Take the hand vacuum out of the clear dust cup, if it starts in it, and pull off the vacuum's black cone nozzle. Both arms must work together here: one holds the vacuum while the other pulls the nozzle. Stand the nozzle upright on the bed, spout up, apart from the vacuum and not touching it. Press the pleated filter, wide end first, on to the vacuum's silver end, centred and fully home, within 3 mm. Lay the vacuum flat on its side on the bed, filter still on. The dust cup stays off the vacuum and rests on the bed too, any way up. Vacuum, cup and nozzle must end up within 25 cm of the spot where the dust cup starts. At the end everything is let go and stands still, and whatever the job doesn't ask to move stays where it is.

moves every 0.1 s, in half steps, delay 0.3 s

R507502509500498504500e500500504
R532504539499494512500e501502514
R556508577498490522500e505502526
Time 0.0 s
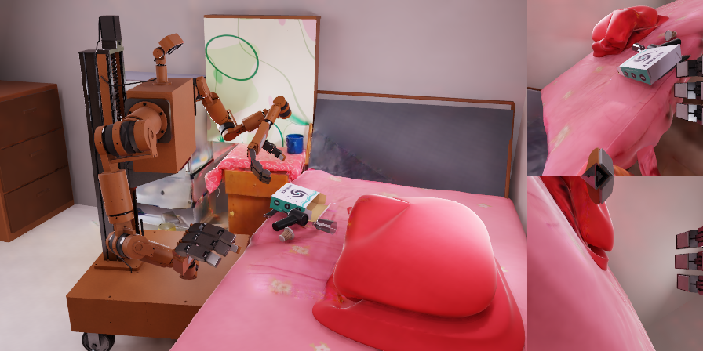C520 R474688586593535490510501599114e385685598 L518684802593536491490501401121e455662846

R570506609495486529500e506502534
R572498633489482531500e504502538
R568486646485482532500e502500540
R555476645481484528500e502500540
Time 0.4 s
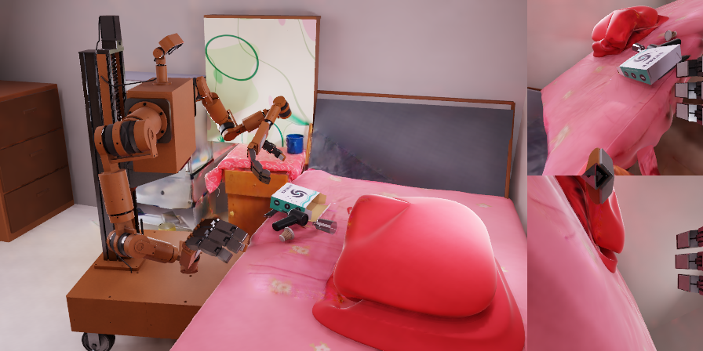C520 R481690596588547492507503600114e385685602 L518684802593536491490501401121e455662846

R540472631480486522500e502498536
R527472602483488514500e501498528
R515478563489492507500e500498516
R507490527496496502500e499500506
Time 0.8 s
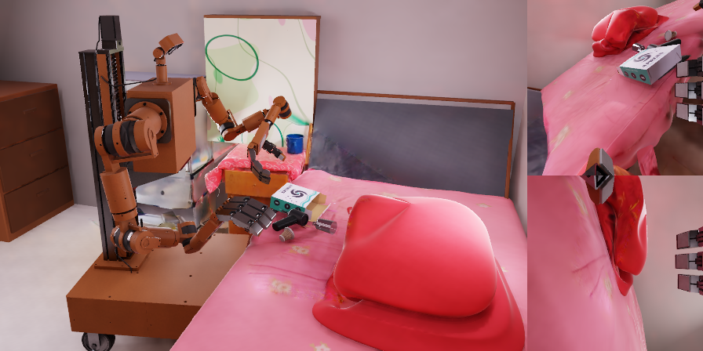C520 R494687625575566494494516599114e386686609 L518684802593536491490501401121e455662846

R503498508
R502498504
R502498504
R502498502
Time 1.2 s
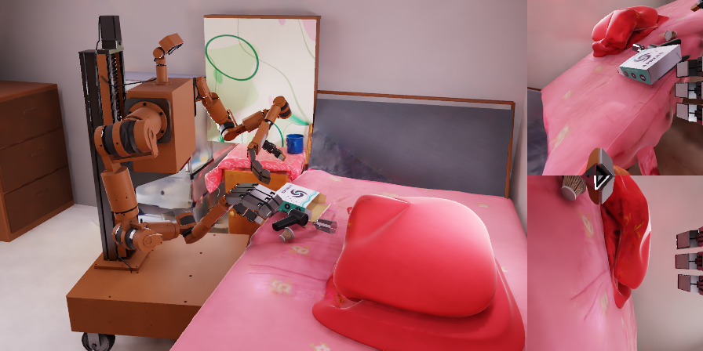C520 R496684636572569492489522597114e386685613 L518684802593536491490501401121e455662846

R502498502
hold
R516506518499500506500e509500511
R553522565495498525500e534498537
R586530628490492541500e559492564
R595522679483484548500e573484585
R581504701478476542500e573474587
R557486683479474532500e562472574
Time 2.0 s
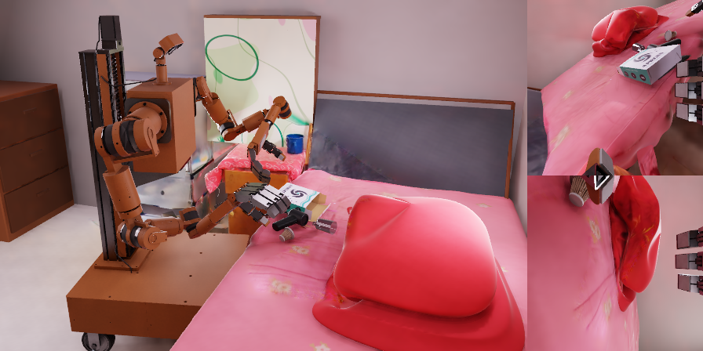C520 R504688645562578490486524596114e391685618 L518684802593536491490501401121e455662846

R529478628486480518500e537478548
R510488553494490505500e514490519
R501498508
R500500498
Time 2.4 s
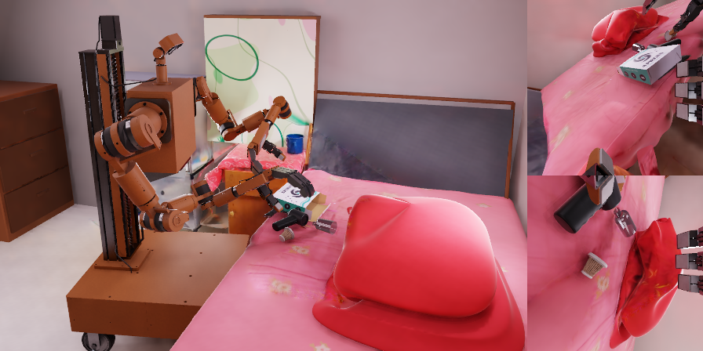C520 R519688683540590485464531588114e404681633 L518684802593536491490501401121e455662846

hold
hold
hold
R500512502503500506460 L500500500500500500460
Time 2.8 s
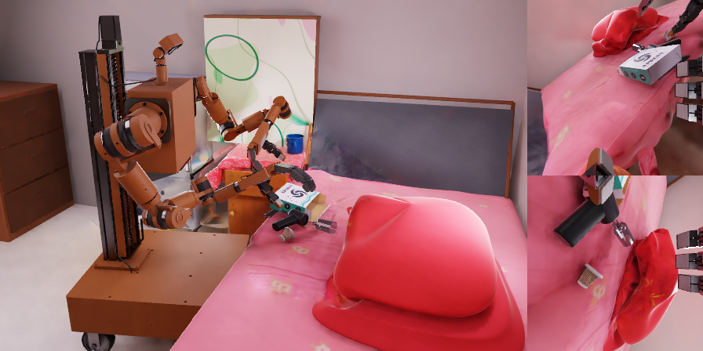C520 R519687687540590484461532586114e405680635 L518684802593536491490501401121e455662846

R500524502503500510460 L500500500500500500460
R500530500501500512500 L500500500500500500460e491482531
R502528500501498512495 L500500500500500500460e488474541
R500522502503498508500 L500500500500500500508
R500522502503498508500 L498502498500500500493
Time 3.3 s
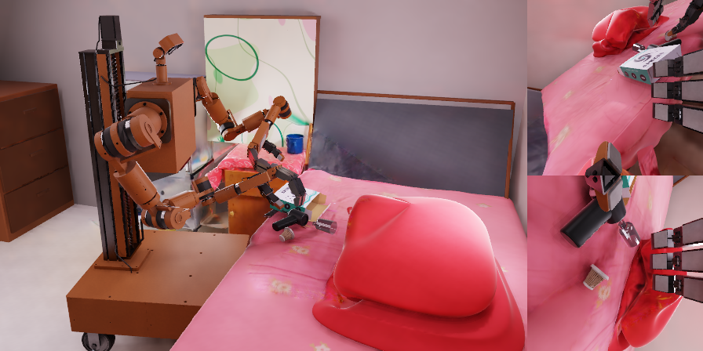C520 R520691686535592485460529587075e405680636 L518685802593536490490501401055e455662846

R500524502503500510500 Le490472539
R500526502503500512500e489498509 Le489466545
R500526500503498512500
R500522502501498508500
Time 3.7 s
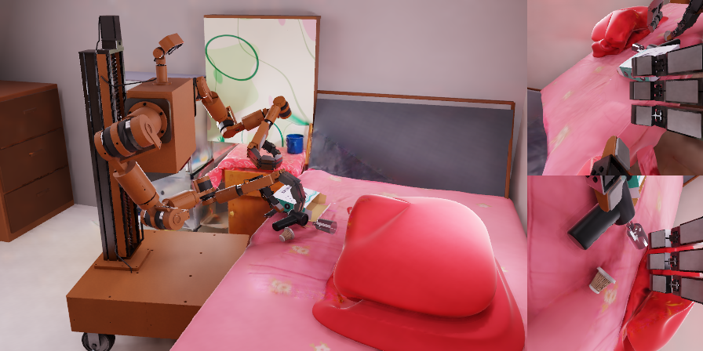C520 R520695687529595487457525587071e404680636 L518685802593536490490501401036e454659850

R500512502
R500510500500500504500 Le493472531
R500514500503500506500 Le493472531
R500516500503500506500
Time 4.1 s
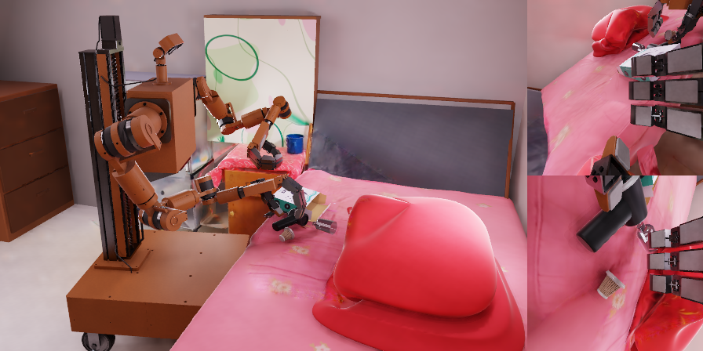C520 R520700687523597489455520587071e402679637 L518685802593536491490501401036e453656854

R500514500501498506500
R500514500501498506500
R500514500e511502493
R500512500500500504500e513502493 Le498482516
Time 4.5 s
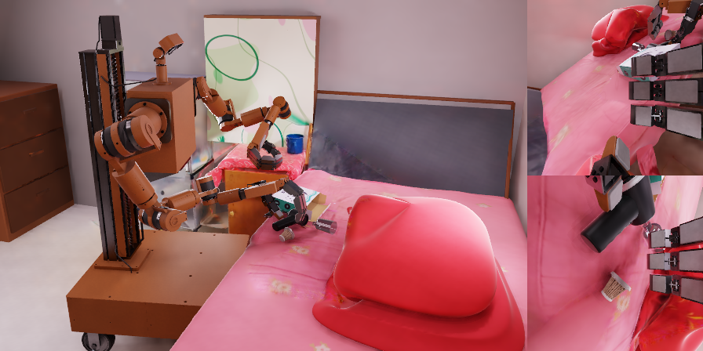C520 R520703687519598490454518587071e402679637 L517685802593536491490501401036e452654858

R500510500 Le498482516
R500508500502500504500
R502506500
R500508500
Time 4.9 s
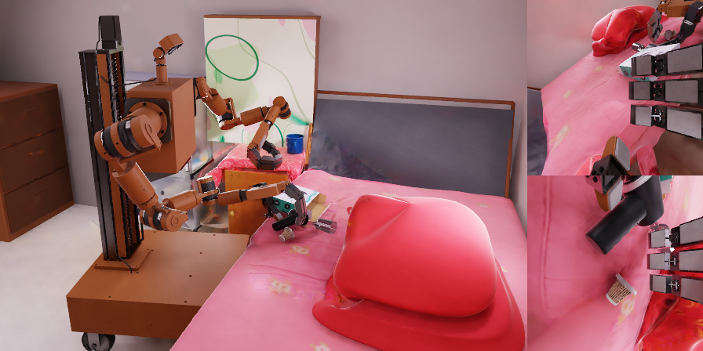C520 R520706687515598491453516587071e403680636 L517685802593536491490501401036e451652859

R500506500500500502500
R500506500
R500504500500500502500
R500504500
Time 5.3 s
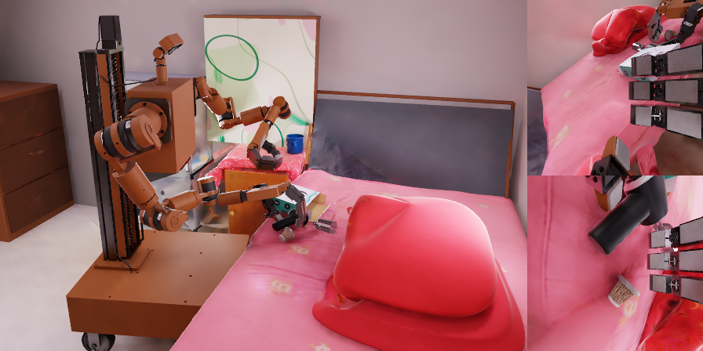C520 R520707687514599491453514587071e403680636 L517685802593536491490501401036e451652860

R500506500500500502500e509502491
R500504500e509502491
R500504500502498502500 Le501490508
R500504500 Le501490508
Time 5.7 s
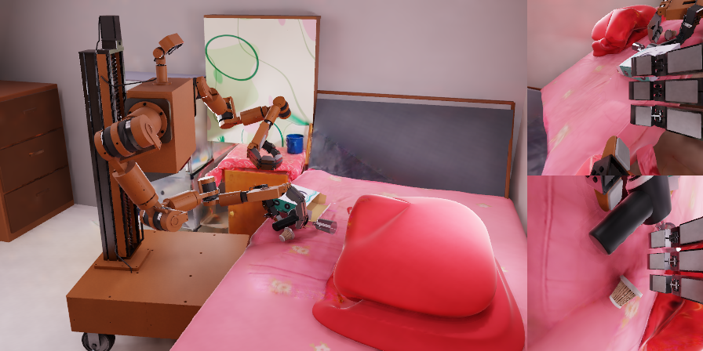C520 R520709687512599491452514587071e403680636 L517685802593536491490501401036e451651860

R500504500500500502500
R500506500
R500506500
R500504500500500502500
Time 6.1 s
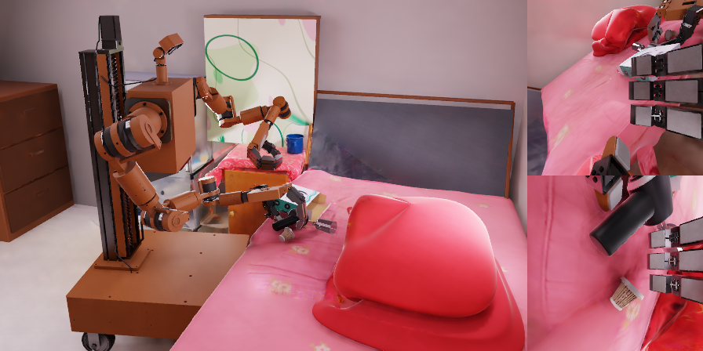C520 R520709687512599492452512587071e404680635 L517685802593536491490501401036e451650861

hold
hold
hold
hold
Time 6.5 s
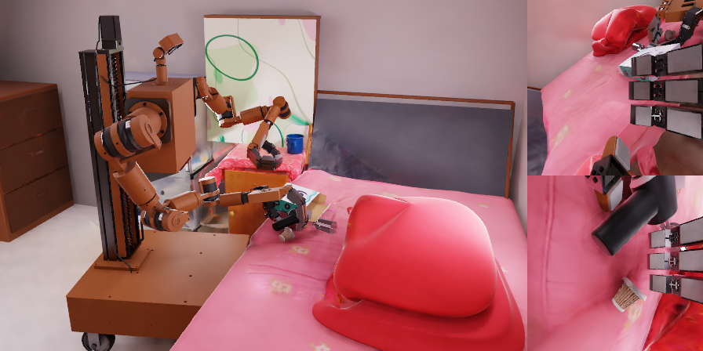C520 R520710687510599492452512587071e404680635 L517685802593536491490501401036e451650861

hold
R498506502500500500460
R498510502500500500460
R498506500500500500488
R500500500500500500484
hold
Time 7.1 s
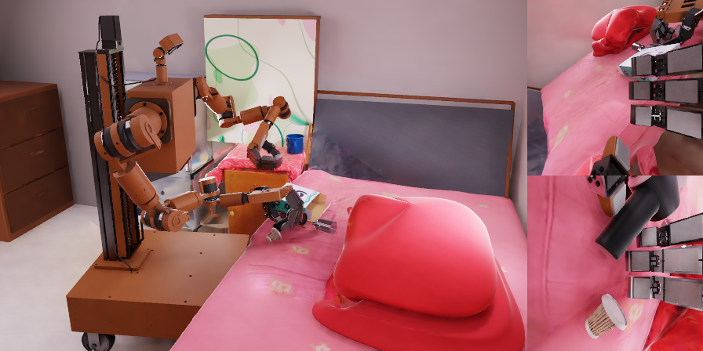C520 R520711687510599492452512587031e404680635 L517685802593536491490501401036e451650861

hold
hold
hold
R498488498
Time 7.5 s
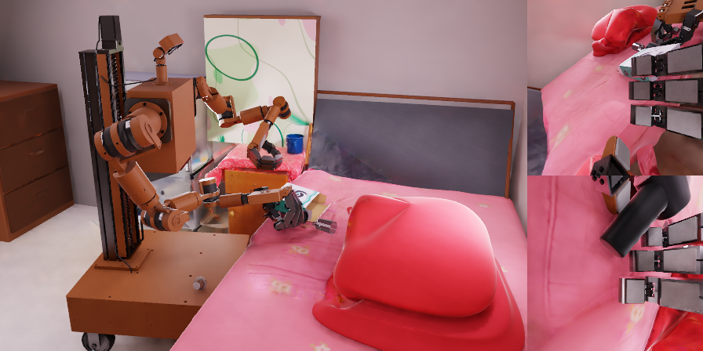C520 R520712687510599492452512587016e404680635 L517685802593536491490501401036e451650861

R497478494
R497474494
R497474494
R498482496
